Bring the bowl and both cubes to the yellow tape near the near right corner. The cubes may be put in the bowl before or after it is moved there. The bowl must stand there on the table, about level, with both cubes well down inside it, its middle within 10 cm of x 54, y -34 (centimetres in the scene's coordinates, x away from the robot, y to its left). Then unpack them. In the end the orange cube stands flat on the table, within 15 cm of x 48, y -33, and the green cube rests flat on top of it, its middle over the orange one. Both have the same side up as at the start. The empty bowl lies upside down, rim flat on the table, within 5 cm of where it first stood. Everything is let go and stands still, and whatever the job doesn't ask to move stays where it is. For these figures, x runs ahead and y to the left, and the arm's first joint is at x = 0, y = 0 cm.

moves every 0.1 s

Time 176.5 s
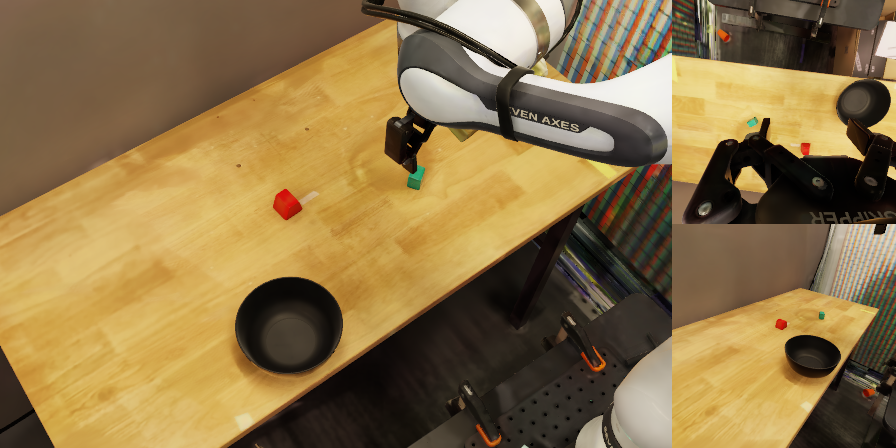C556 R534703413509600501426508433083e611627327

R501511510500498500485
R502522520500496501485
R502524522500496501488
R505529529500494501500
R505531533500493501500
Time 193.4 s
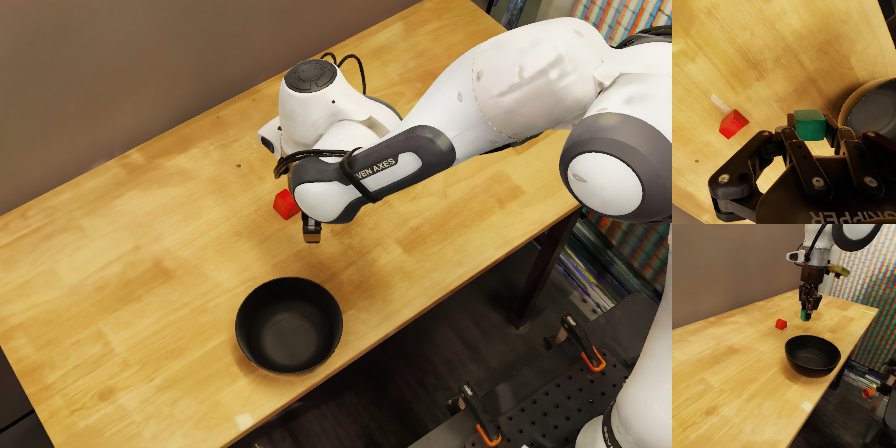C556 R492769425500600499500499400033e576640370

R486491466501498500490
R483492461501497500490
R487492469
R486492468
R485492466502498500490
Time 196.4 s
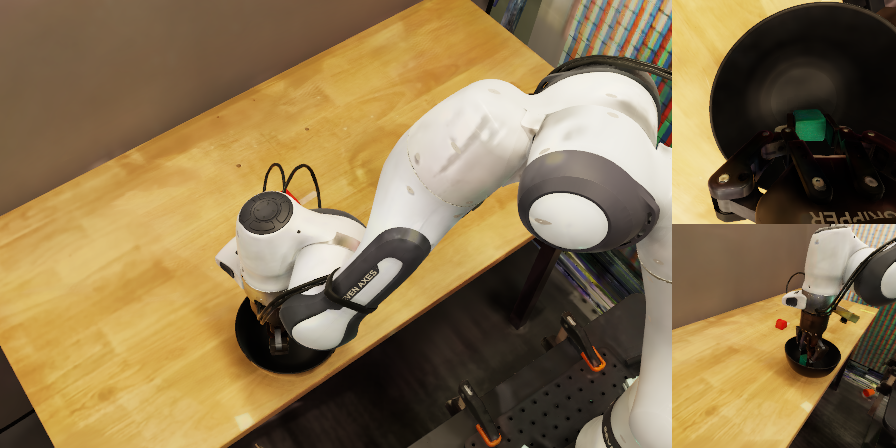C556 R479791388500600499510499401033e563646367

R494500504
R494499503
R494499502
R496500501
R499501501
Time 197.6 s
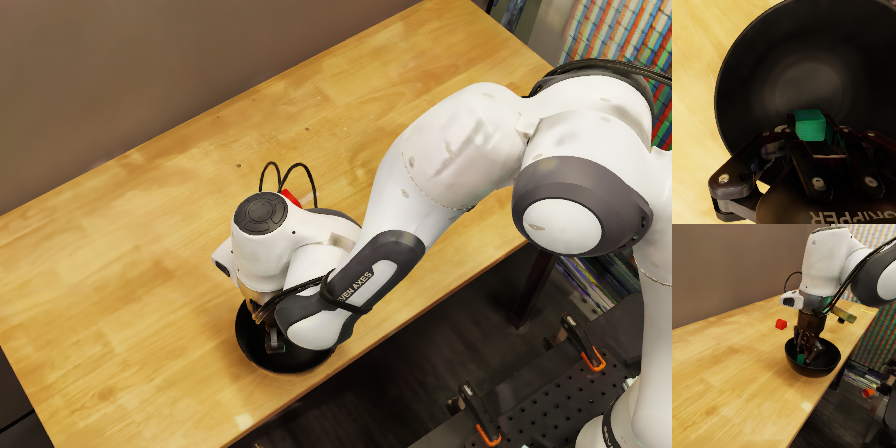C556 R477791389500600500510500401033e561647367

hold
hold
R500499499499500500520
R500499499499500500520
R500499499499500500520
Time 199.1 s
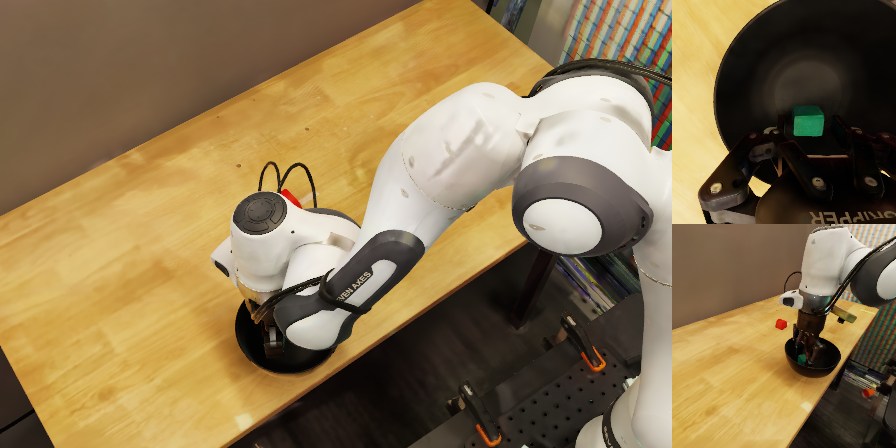C556 R477790389500600500510500400053e562646367

R502457502500498500500
R504442514500493499530
R507435525500488498530
R509450537500486498527
R508468544500486498518
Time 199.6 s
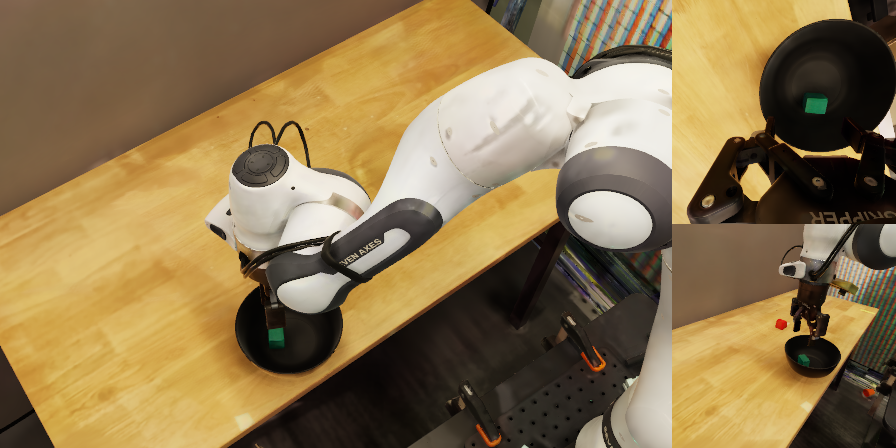C556 R477772397498600501519501402078e570640364

R506484544499487498509
R504495544499488498500
R501500544498487498500
R498503543498488498500
R496505546498488498500
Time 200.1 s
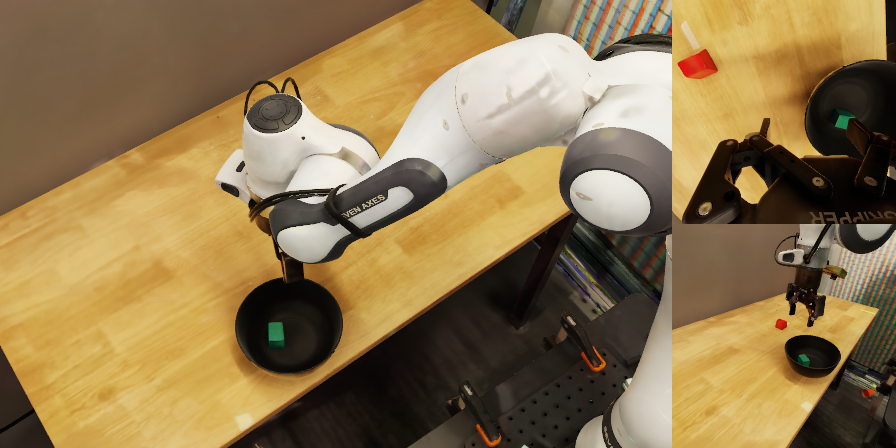C556 R480768413498600502533502406083e573640368

R495506548498487498500
R496506548498487498500
R496506550499487498500
R496506552499487498500
R496506551499488497500
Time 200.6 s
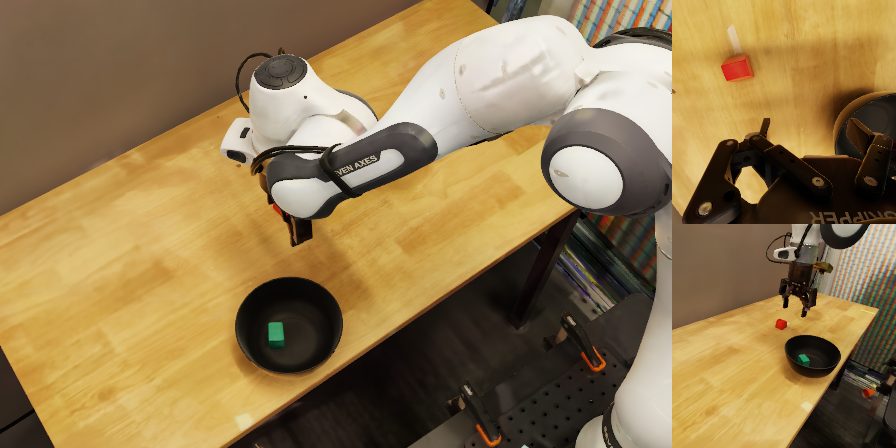C556 R481768430497600500546501411083e572645376

R497508553499487497500
R497510552500487497500
R497511549500488497500
R497511539500491497500
R497515531500492497500
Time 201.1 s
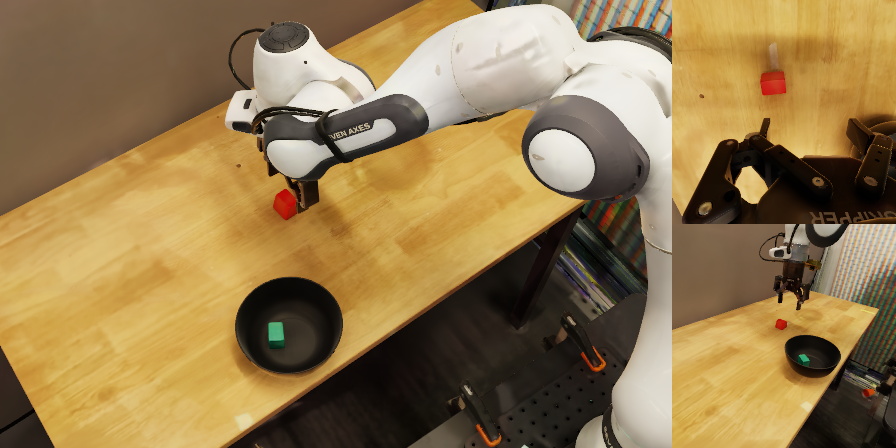C556 R481769445498600500556501417083e571651383

R497518525500492497500
R498519521500492497500
R498519519500493497500
R499517518500494497500
R499515517500495497500
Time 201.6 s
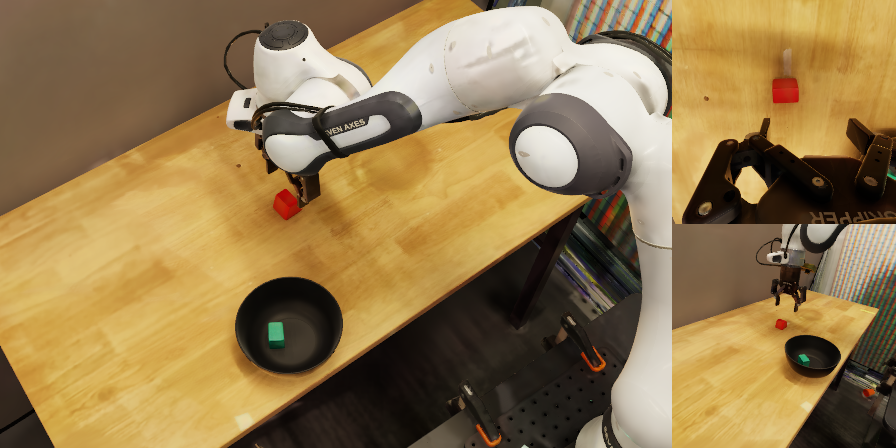C556 R481773450498600499562501421083e569655387

R500514516501496497500
R500513515501496497500
R500513515501495497500
R500512514500496498500
R500510512500497498500
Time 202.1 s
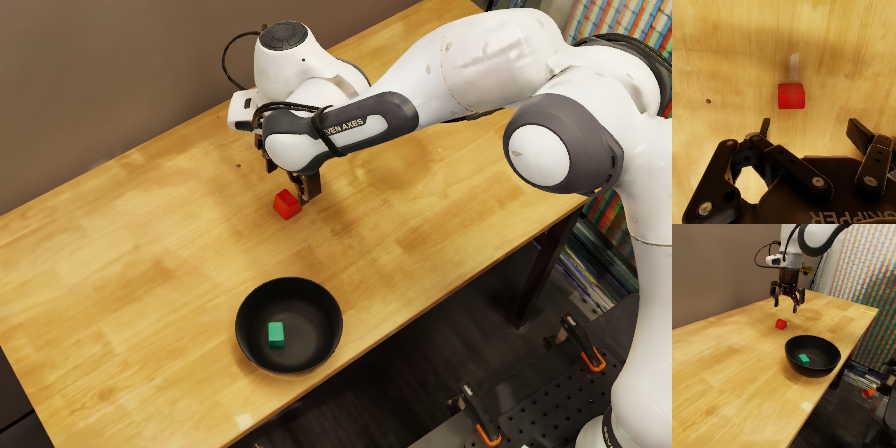C556 R481776452498600499564501423083e569657389

R500509510500498498500
R500507508501498498500
R499507507501498498500
R499506507501498498500
R499506506500498498500
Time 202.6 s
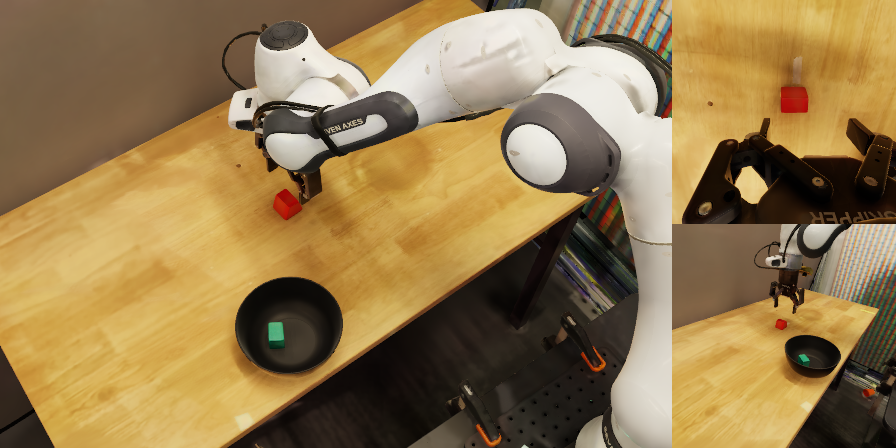C556 R481777454498600500565501424083e568659390

R499505504
R499503503
hold
hold
R500498498
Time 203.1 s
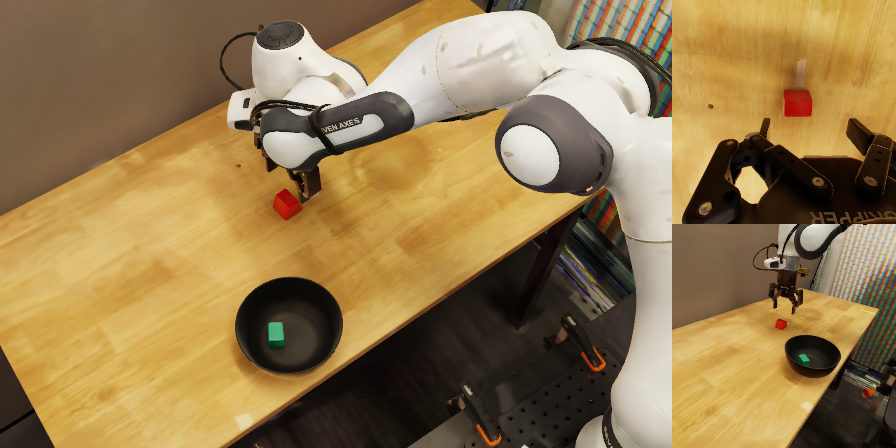C556 R480778455499600499566500425083e568661391

R501498498
R501499499
R502499499
R502499500
R502498499
R502498499
R501498499
R501498499
R501498499
R501498499
R501498499
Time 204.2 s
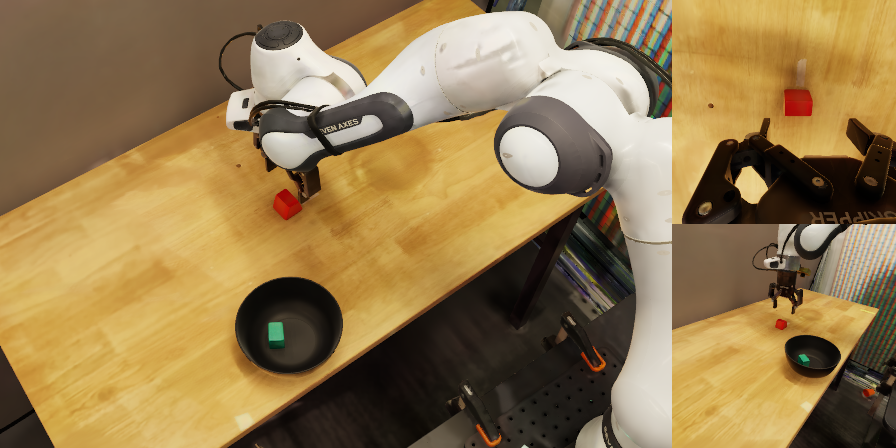C556 R480778455500600500566500425083e567660391

R501499498
R502500498
R502501498
R501501498
R500515501
R499529505500499500500
R498530506
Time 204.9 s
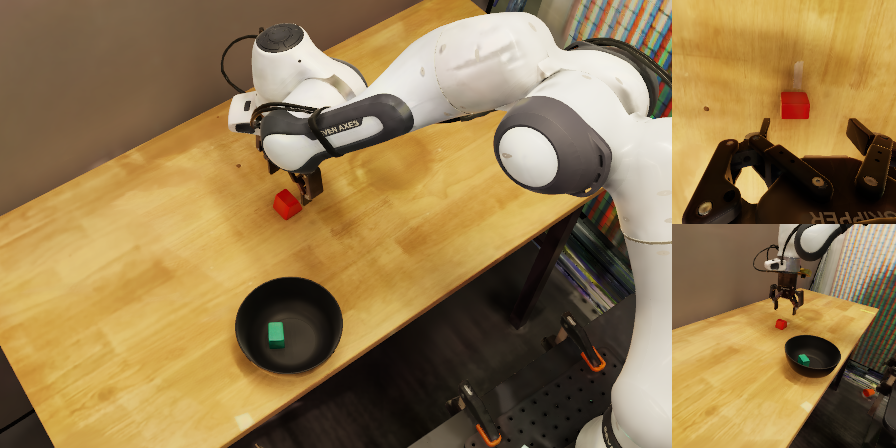C556 R482780455501600499566498425083e567661391

R494535507
R491537508
R490534509502498502500
R489530509502498502500
R489521509502499502500
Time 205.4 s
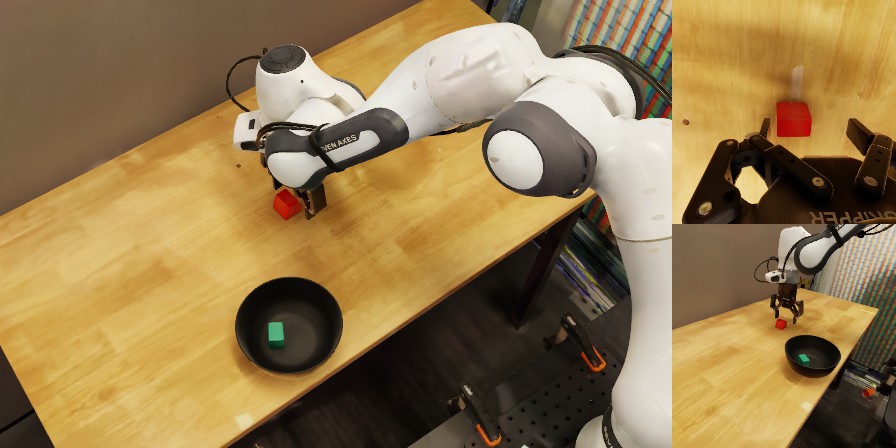C556 R483790454502600498566497425083e565665393

R488514510502499502500
R488509510502499502500
R488507510502499502500
R489507510
R490508509
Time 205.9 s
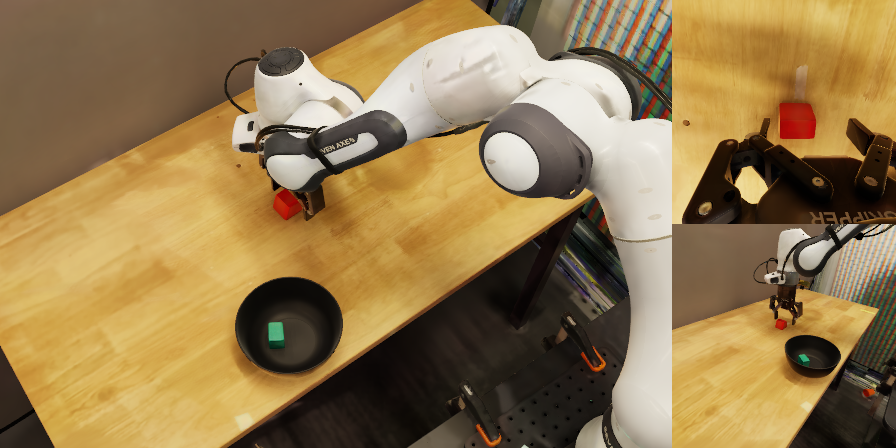C556 R482791455502600499567498425083e565667394

R491508508501500502460
R493507505501500502460
R496504503501500501460
R498501501500500500460
R500498500500500500460
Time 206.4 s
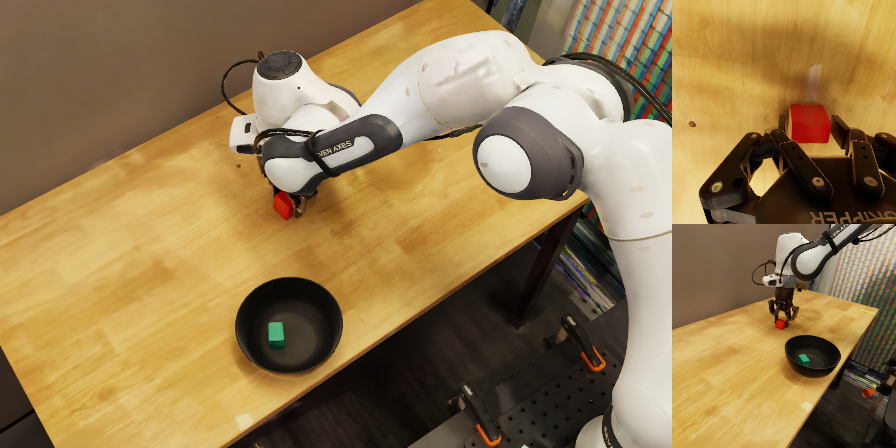C556 R480794457500600500567500426046e564669395

R501497499500500500460
R502498499500500500460
R502498498500500500460
R502498498500500500460
R502498498
R502498498
R502498498
R502498498
R502475498500501500490
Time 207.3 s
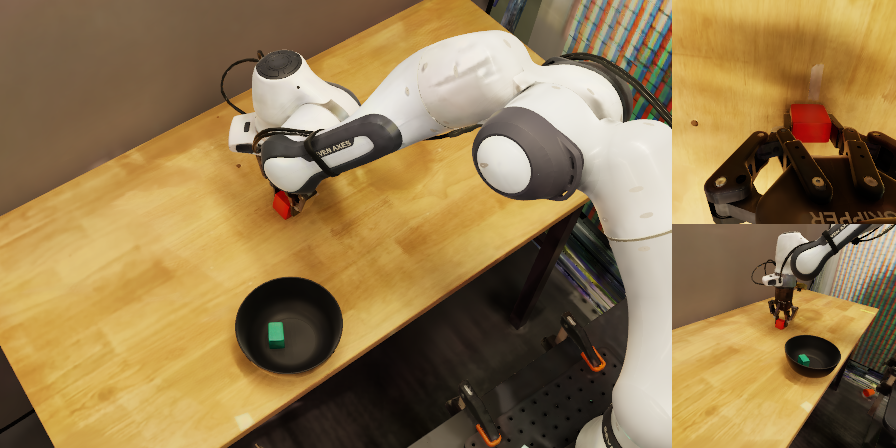C556 R480793457500600500567500426040e564668394

R502452498500503500490
R504434488499508499490
R507425475498513499490
R510441460497515499490
R513460449497514499490
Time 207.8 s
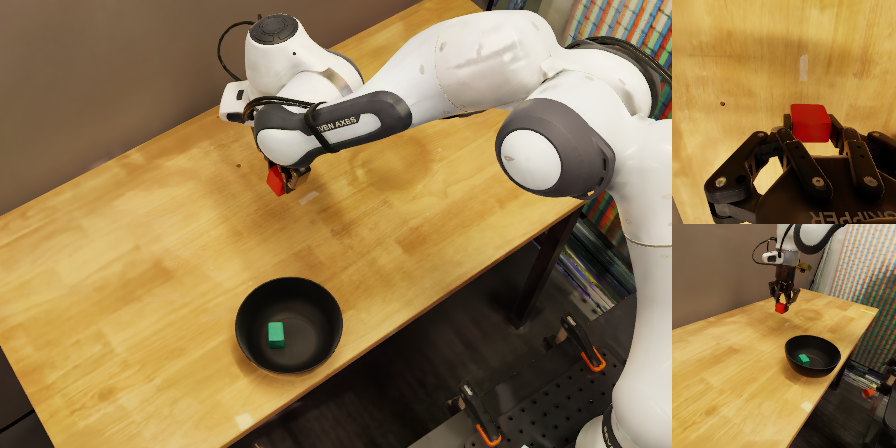C556 R478772454499600502560502420040e567658388

R516478443497514499490
R514490455497511498490
R512496457498511499490
R510498456499511501490
R509499451499512501490
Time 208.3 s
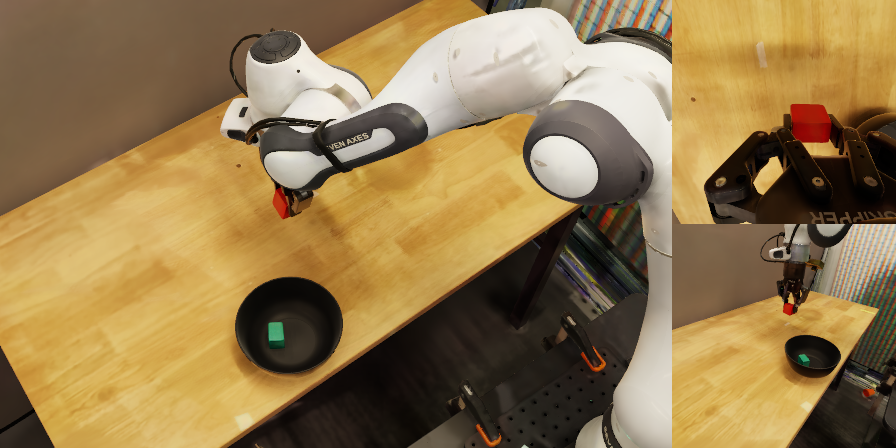C556 R482769438501600500550500413040e571648380

R508498459499510501490
R508496458500511501490
R507495456500512501490
R508496451500513501490
R506496460499510501490
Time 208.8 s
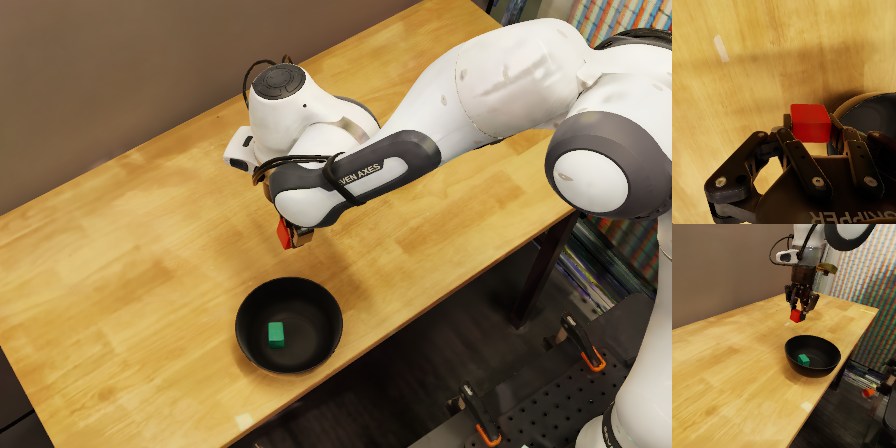C556 R484769423501600500540500408040e573643373

R507495458499510501490
R507495457499511502490
R507496452500513502490
R506496461500510501490
R506498459500511501490
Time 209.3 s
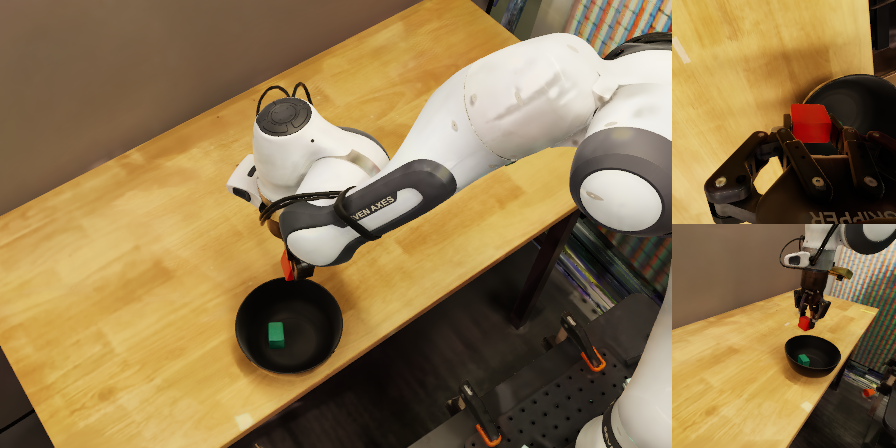C556 R486769409501600500530500405040e575638366

R506500458500512501490
R507503453500513501490
R505502463500510501490
R504512468499510501490
R503522474499511502490
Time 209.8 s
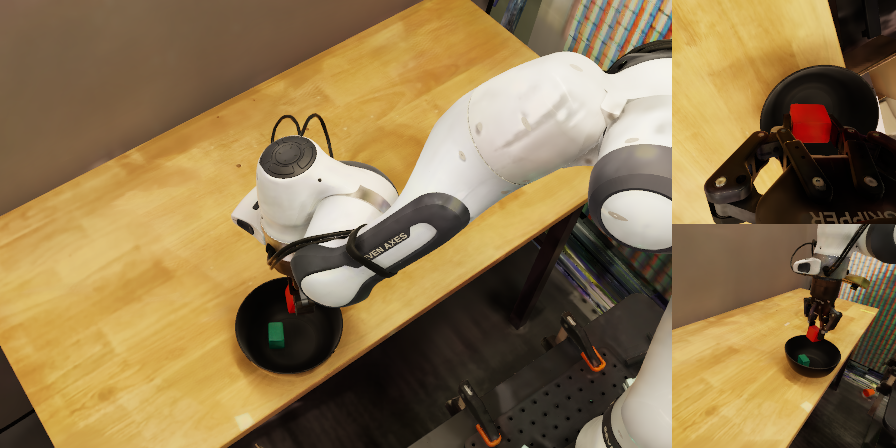C556 R488772395501600500519500402040e576636361

R502531476499512501490
R500527481499509501490
R497528488500506501490
R495527496500504501490
R494527499
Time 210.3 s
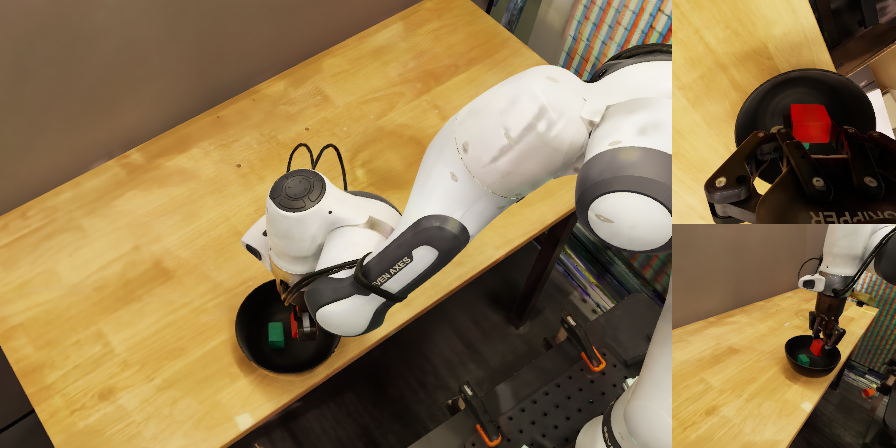C556 R489781390500600500512500401040e573638362

R494525500
R493522500
R493518500
R492515500
R492514500
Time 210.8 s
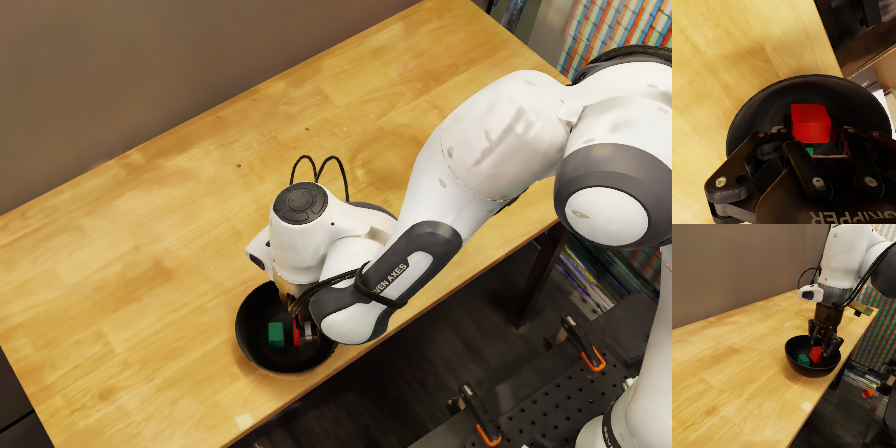C556 R490787389500600499511499401040e570641365

R491514500
R491514501
R491511501
R491508501
R490506502
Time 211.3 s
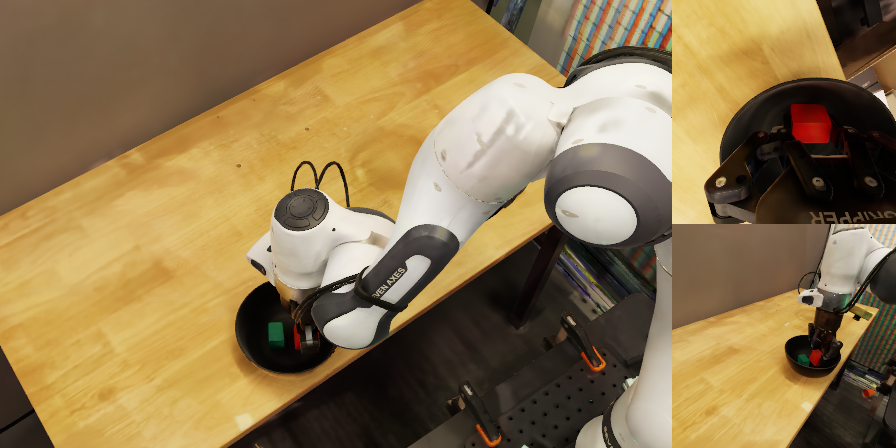C556 R490790389500600499511499401040e568642366

R490505502
R491504501
R494504501
R497502501
hold
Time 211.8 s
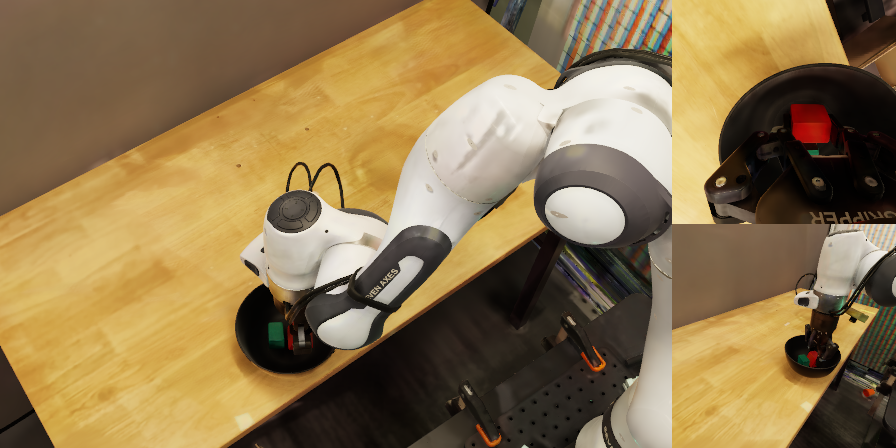C556 R487791390500600500510500401040e566643367

hold
R502499500
R502499499
R502499499
R502499499
R502499499
R502499499
R502499499
R502499499
R502499499
R502499499
R502499499
R502499499
R502498499
R501498500
R501498500
R500498500
R501498500
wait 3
